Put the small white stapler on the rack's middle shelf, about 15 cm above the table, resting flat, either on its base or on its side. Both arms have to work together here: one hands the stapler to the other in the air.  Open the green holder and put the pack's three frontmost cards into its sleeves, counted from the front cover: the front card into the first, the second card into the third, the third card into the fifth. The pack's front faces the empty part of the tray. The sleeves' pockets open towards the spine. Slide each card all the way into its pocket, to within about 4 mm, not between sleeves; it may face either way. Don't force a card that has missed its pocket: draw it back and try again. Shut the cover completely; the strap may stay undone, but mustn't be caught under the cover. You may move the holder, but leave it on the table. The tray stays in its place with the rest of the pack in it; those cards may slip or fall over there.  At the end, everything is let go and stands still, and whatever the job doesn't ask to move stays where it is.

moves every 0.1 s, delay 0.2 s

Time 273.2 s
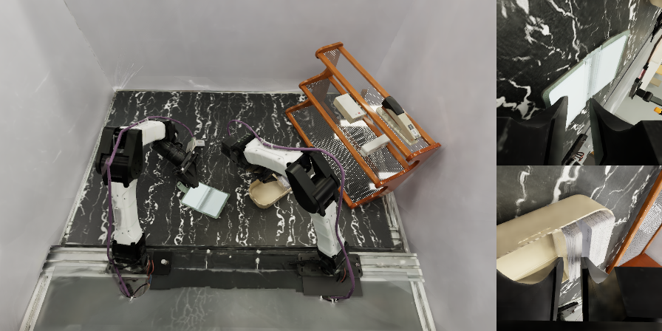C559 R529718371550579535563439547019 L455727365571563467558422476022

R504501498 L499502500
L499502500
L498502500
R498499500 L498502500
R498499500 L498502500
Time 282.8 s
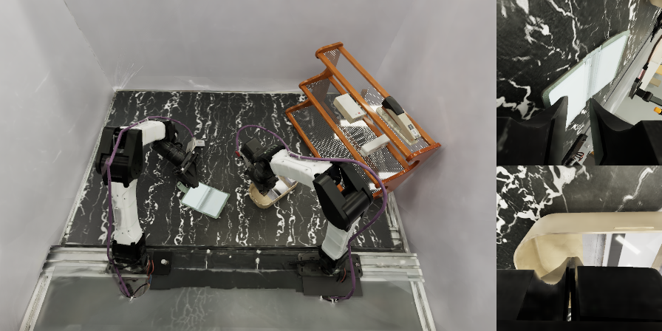C559 R515728357488598517580499560000 L455727365571563467558422476022

R508500507497500504500 L498502500
R507500505497499504500 L498502500
R505501503498499503500 L499502500
R504502503498499503500 L498502500
R503502503 L498502500
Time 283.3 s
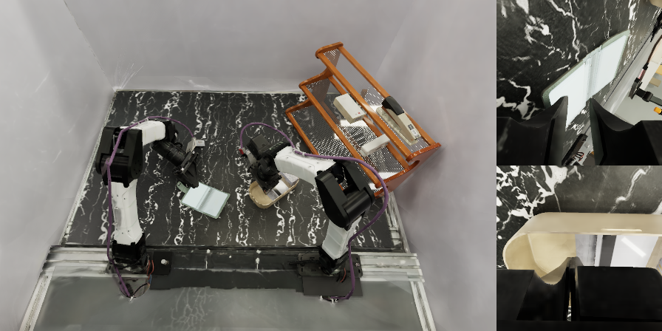C559 R517728359483598514580505560000 L455727365571563467558422476022

R502501503 L498502500
R502501503 L499502500
R502501502 L499502500
R503501502 L499502500
R503501502 L498502500
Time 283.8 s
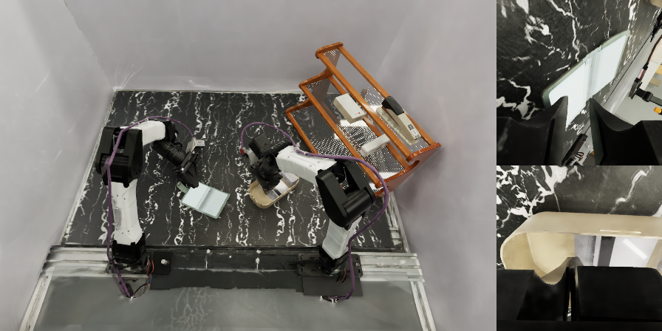C559 R517729359481597513579507561000 L455727365571563467558422476022

R502501501 L498502500
L498502500
L498502500
L498502500
L498502500
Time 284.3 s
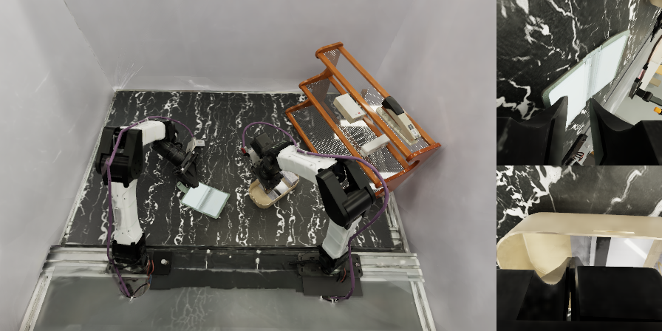C559 R518729360481597513579508561000 L455727365571563467558422476022

L499502500
L499502500
R500501500 L499502500
R501501501 L498502500
R501502501 L498502500
R501503501 L498502500
R501504501 L498502500
R501504501 L498502500
R501503502 L498502500
R501503502 L499502500
R500502501 L499502500
L498502500
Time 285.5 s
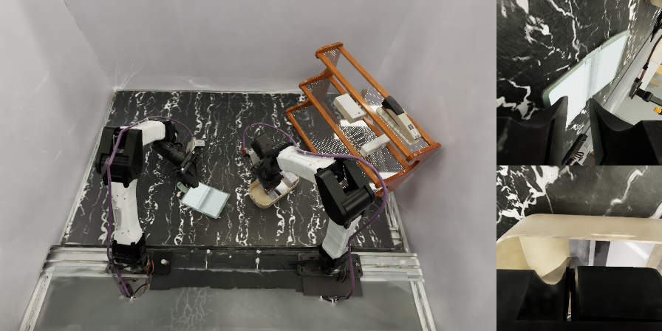C559 R518730360481597512579508560000 L455727365571563467558422476022

L498502500
L498502500
L499502500
L498502500
L498502500
L498502500
L499502500
L499502500
L498502500
L498502501
L498502500
R500501501 L499502500
R500502501 L498502500
R501502501 L498502500
R502502502 L498502501
R503502502 L499502500
R504502503 L499502500
R505501504 L498502500
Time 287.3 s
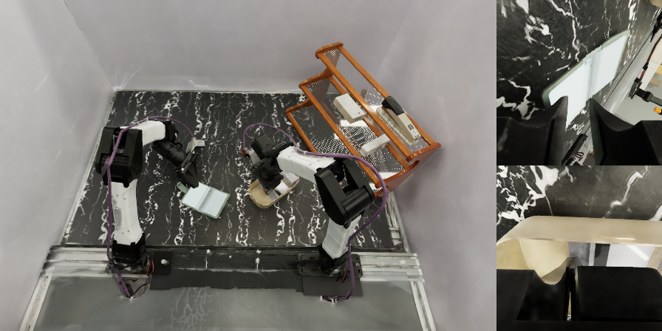C559 R518731360480597512579508560000 L455727365571563467558422476022

R505501504 L498502501
R505501503 L498502501
R504501503 L499502500
R504501502 L499502500
R504501502 L498502500
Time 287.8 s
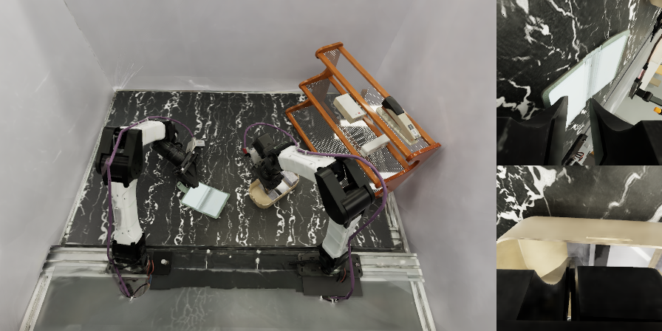C559 R518731360479597512579509560000 L455727365571563467558422476022

R504501502 L498502500
R503501502 L498502501
R503501501 L498502500
R502501501 L498502500
R502501501 L499502500
R502501501 L499502500
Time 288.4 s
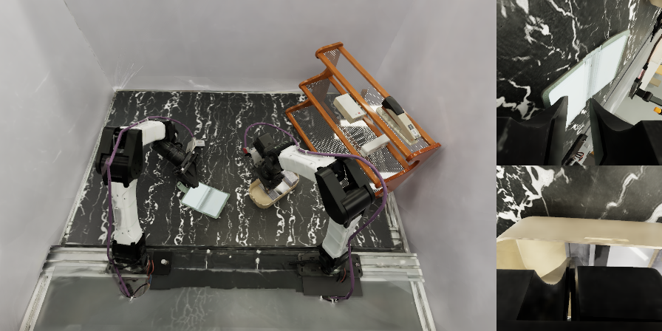C559 R519731361479597512579509561000 L455727365571563467558422476022

R502501501 L498502500
R502501501 L498502501
R502501501 L498502500
R502501501 L499502500
R502501501 L498502500
R502501501 L498502500
R502501501 L498502501
R502501501501501497500 L499502500
R502501501502501496500 L499502500
R502501501503501495500 L498502500
R501501500504502494500 L498502501
R501501500504502494500 L498502500
R501501500504503493500 L498502500
R501501500504503494500 L498502500
R501501499504503494500 L498502500
R501501499504503494500 L499502500
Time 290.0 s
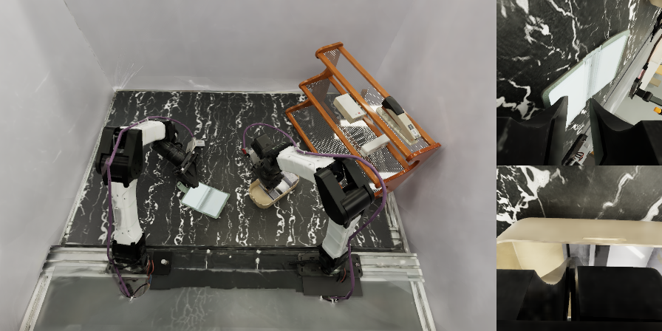C559 R519731361484598515579503561000 L455727365571563467558422476022

R501501499504504494500 L499502500
R501501499503503495500 L498502500
R501501499502503496500 L498502501
R501501499502503497500 L498502501
R500501499501502498500 L498502500
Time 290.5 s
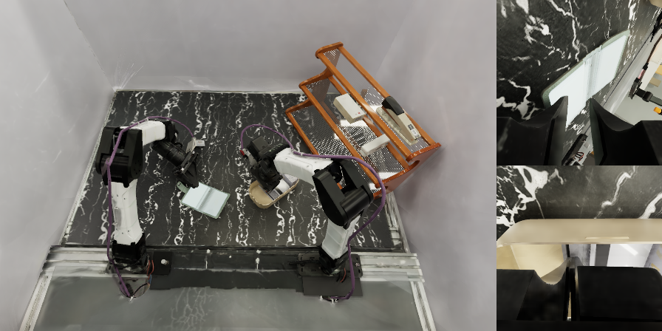C559 R519731361489598519580497560000 L455727365571563467558422476022

L498502500
R500501498 L498502500
R499501498 L499502500
R499501498 L499502500
R499501498 L498502500
L498502501
L498502500
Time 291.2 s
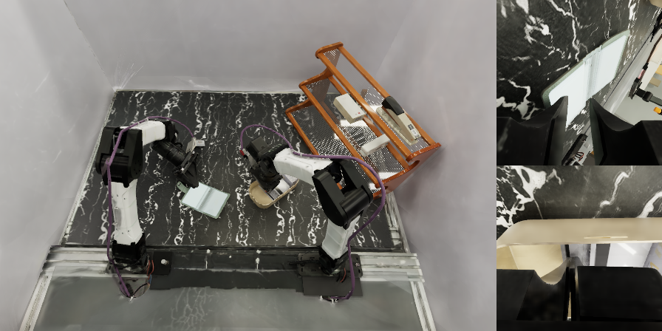C559 R519731361490598520580496560000 L455727365571563467558422476022

L499502500
L498502500
R500501499500502499514 L498502500
R500501499500502499512 L498502501
R500501498500502499511 L499502500
R497501496 L498502500
R497501496 L498502500
R497501496 L498502501
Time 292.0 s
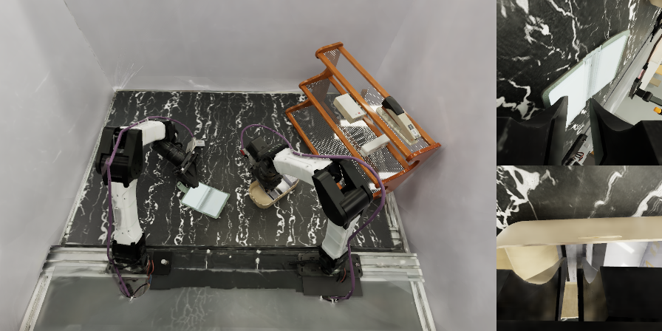C559 R520731362492597521581494559012 L455727365571563467558422476022

R497501496 L499502500
R497501496 L499502500
R497501496 L498502500
R497501496 L498502501
R497501496 L498502501
R497501496 L498502500
R497501496 L498502500
R497501496 L499502500
R497501496 L499502500
R497501496 L498502500
R497501496 L498502501
R497501496 L498502501
R497501496 L499502500
R498500497 L498502500
R498500497 L498502500
R499499497498500502500 L498502501
R499497498 L499502500
R499496498 L498502500
R498494497498499502500 L498502500
R498494497498499502500 L498502501
R498495497498499502500 L499502500
R498495497498499502500 L499502500
R498495497498499502500 L498502501
R498495497498499502500 L498502501
R498495497498500502500 L498502501
R498495498 L498502500
R497495500 L498502500
R496495503 L498502500
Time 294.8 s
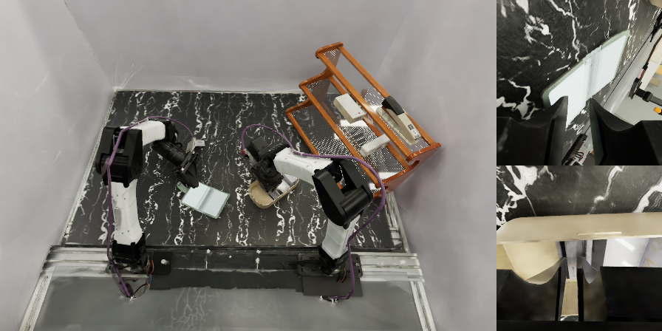C559 R521731361493598518581495558012 L455727365571563467558422476022

R496495504502500502500 L499502500
R496496504502500502500 L499502500
R498497503 L498502500
R498498503 L498502501
R498497503 L498502501
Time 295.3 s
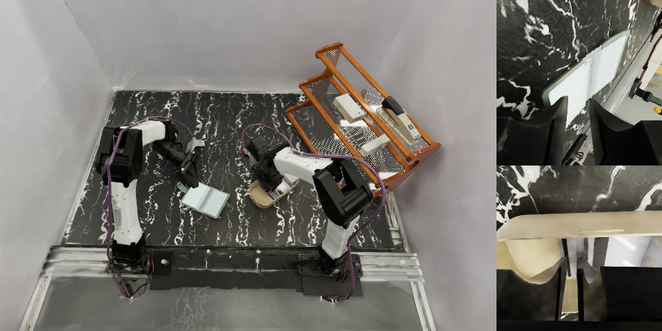C559 R520730361492598518581496559012 L455727365571563467558422476022

R498497503 L498502500
R498498503 L498502500
R498498502 L498502500
R499498502 L499502500
R499498502 L499502500
R499498502 L498502500
L498502501
L498502501
L498502500
L498502500
L498502500
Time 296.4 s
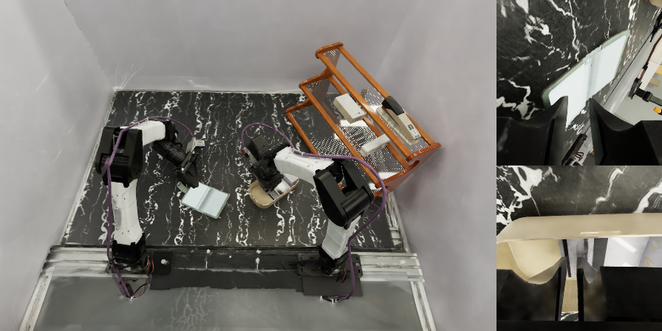C559 R520730362491598519581496558012 L455727365571563467558422476022

R501501500500500500488 L499502500
R502501501499500501488 L499502500
R502503501499500501494 L498502500
R502504500 L498502501
R500506499 L498502501
R500507497 L498502500
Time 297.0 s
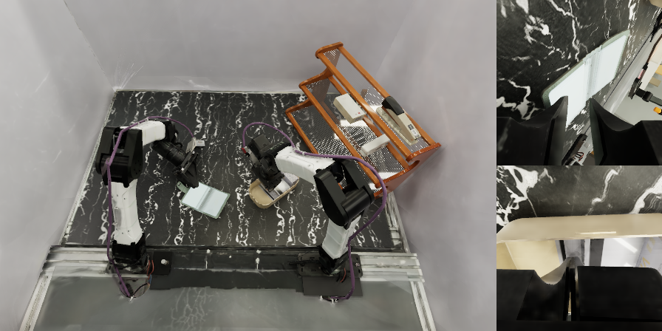C559 R521730362490598519582497558000 L455727365571563467558422476022

R501507496 L498502500
R502507495 L498502500
R502507495 L498502500
R503507494 L499502500
R503507494 L499502500
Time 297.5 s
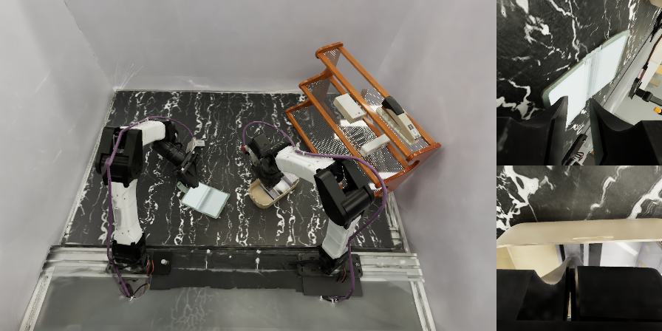C559 R520730363489597521582497558000 L455727365571563467558422476022

R503507494 L498502500
R502506496 L498502501
R501504498 L498502501
R500503499 L498502500
R500503499 L498502500
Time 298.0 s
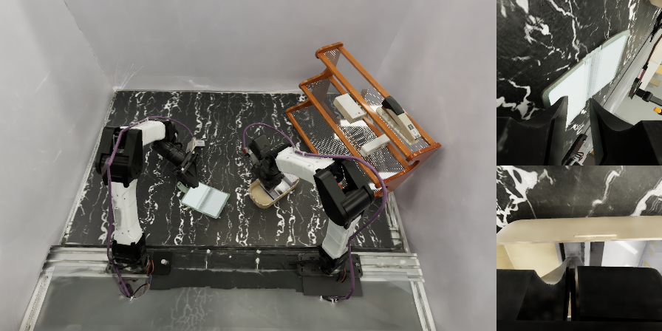C559 R521731362489598519581497558000 L455727365571563467558422476022

R500503499 L498502501
R500503499 L499502500
R501503499 L499502500
R500502499 L498502501
L498502501
L498502501
R499501498 L498502500
R497501496 L498502501
R495501495 L498502500
R493501494 L499502500
R491501492 L499502500
R490501491 L498502500
R490501491 L498502501
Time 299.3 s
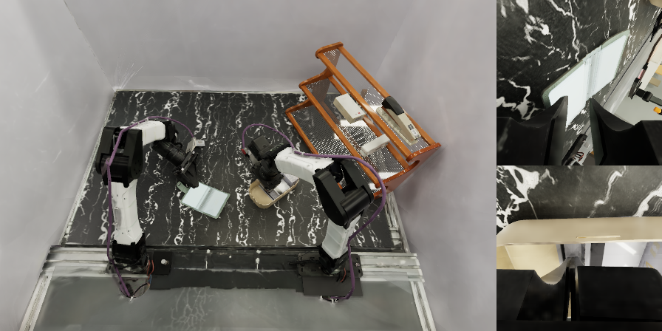C559 R520731362490598519581497559000 L455727365571563467558422476022

R489502491 L498502501
R489502490 L498502500
R489502490 L498502500
R490502491 L498502501
R492502493 L499502500
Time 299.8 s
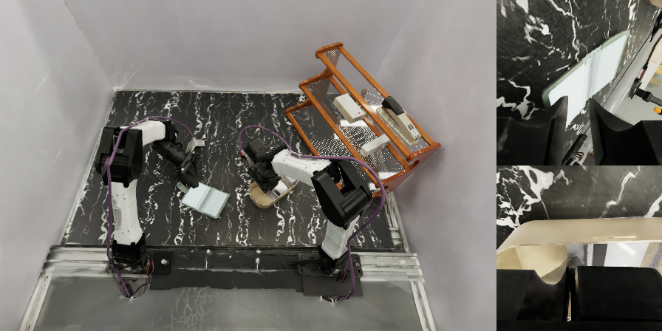C559 R517731360491597520580495559000 L455727365571563467558422476022

R494501493498501502500 L498502500
R494502494498501502500 L498502501
R494502494498501502500 L498502501
R494502494498501502500 L498502501
R495502494 L499502501
R496501495 L499502500
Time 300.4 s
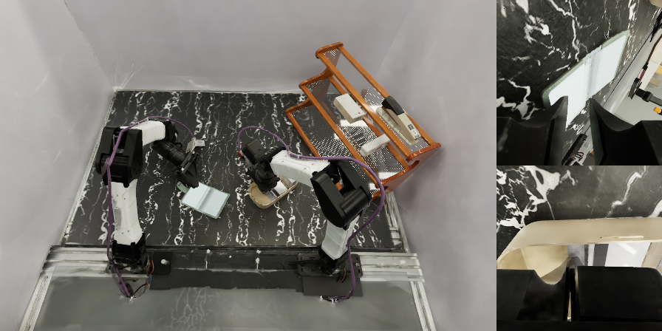C559 R517731360491597521581495559000 L455727365571563467558422476022

R496501495 L498502501
R496502495 L498502501
R497502495 L498502501
R497501496 L498502501
R498501496 L498502501
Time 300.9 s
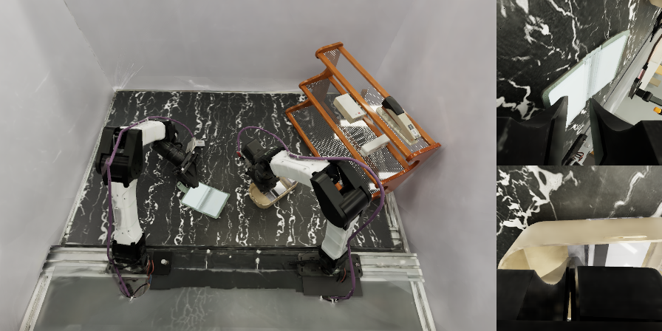C559 R516731359490597520581496558000 L455727365571563467558422476022

R500501498 L498502500
R502501499 L499502500
R503501500 L499502500
R504501501 L498502501
R504501501 L498502501
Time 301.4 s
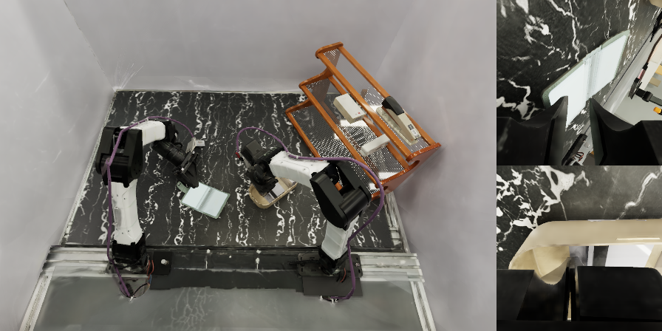C559 R515731358488597519581499559000 L455727365571563467558422476022

R504501501 L498502501
R503501501 L498502500
R503501501 L498502501
R503501501 L498502501
R502501499 L499502500
R501501498 L499502500
R499501497 L498502501
R498501495 L498502501
R496501494 L498502501
R495501493 L499502501
R496501494 L498502501
R496501494 L498502501
R496501494 L498502501
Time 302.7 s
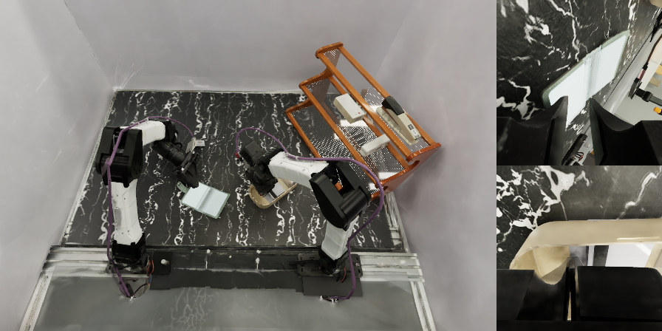C559 R515731358490597520581496559000 L455727365571563467558422476022

R497501494 L498502501
R497501494 L498502501
R497501494 L498502501
R497501494 L499502501
R496501494 L499502500
R497501494 L498502500
R497501494 L498502501
R497501494 L498502501
R497501494 L498502501
R497501494 L498502501
R498501496 L498502501
R500500497 L499502501
R501498497499500499500 L499502500
R501497498 L499502500
R502495498 L498502501
R503494499 L498502501
R504494500 L498502501
R506494501 L498502501
R506496500 L498502501
R506497500 L498502501
R505498500 L498502501
R506499500 L498502501
R507500501 L499502501
R508500502 L499502501
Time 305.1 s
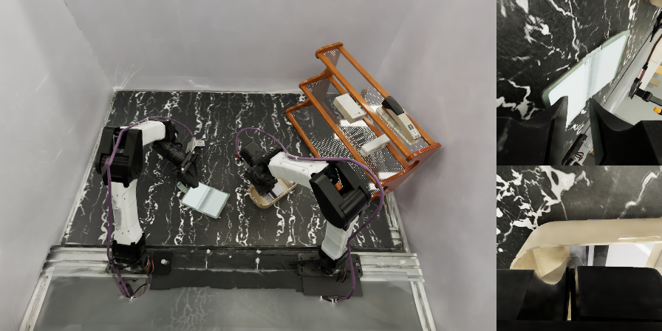C559 R515731358489597520581497558000 L455727365571563467558422476022

R510500503 L498502501
R511500504 L498502501
R513500505 L498502501
R515500506 L498502500
R514500506501500497500 L498502501
R514500506502500496500 L498502501
